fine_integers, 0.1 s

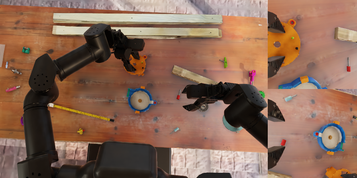R 339 -248 120, -3 37 -93, 100 9 0, 59. L 519 -2 56, -9 -38 -92, -98 21 1, 56. Camera 141 -22 1122, 22 2 -97, 7 -100 0
33869,-24771,11961,-19184,-20894,-3719,5890,51907,-195,5581,17662,-21778,3424,5590

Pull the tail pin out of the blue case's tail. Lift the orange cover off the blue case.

34043,-25213,12529,-19809,-19854,-4403,6042,51840,-114,5297,17662,-21842,3399,1558
